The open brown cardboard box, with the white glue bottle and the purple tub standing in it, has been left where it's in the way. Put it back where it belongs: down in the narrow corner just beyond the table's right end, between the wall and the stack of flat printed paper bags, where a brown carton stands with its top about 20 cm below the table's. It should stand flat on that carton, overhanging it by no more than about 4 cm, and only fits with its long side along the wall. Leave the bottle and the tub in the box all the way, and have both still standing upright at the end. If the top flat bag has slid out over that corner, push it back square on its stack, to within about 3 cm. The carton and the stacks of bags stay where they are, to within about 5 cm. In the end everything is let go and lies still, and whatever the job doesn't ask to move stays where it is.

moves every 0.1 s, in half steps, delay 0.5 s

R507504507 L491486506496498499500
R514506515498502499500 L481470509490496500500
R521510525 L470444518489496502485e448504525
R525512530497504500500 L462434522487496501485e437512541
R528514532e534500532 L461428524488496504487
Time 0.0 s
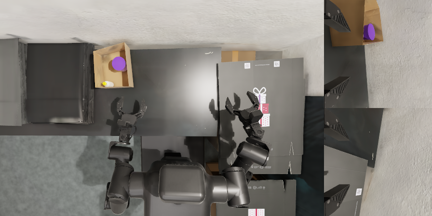C595 R591752254476557579596500529108e587740128 L449758251512529595599500487108e432729104

R517506522e530494516 L473450517497496505492
R522508521497504498494 L467452523495494504486
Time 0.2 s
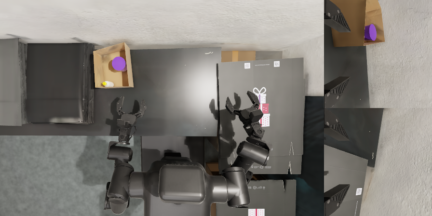C595 R592752255477557579596500528108e587740129 L448758251511533594599499488108e431729105

R528512530497506498494 L457460523484494501488e469548606
R527512534498504499495 L447436533489492505490e465548632
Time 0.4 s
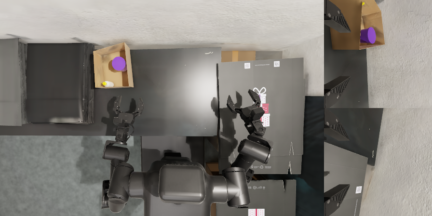C595 R594753258477558579596500527108e589741132 L445753253510538592599497490104e427730108

R534516539496504499495 L434452534488492506485
R542518547496506499500 L428462539488490504488
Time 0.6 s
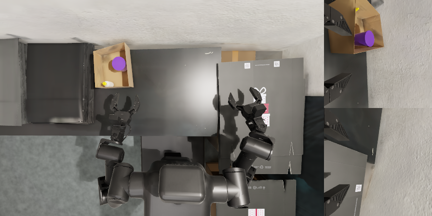C595 R596755261478558578596501526108e592741135 L441748255509542590600498492095e424733113

R546518552496506499495 L423472543487490501482
R545520551496506499500e531492549 L423482546487492501486e406452570
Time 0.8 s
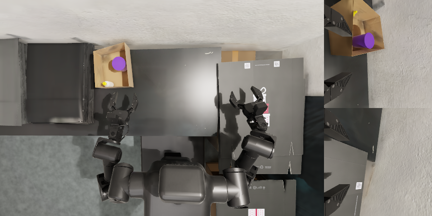C595 R599756263480559578597501525106e594741137 L439746256508548587600497493090e422737120

R546518552497506498494 L425498537482490502482e394428535
R545520551496506499500 L432506533480492501487
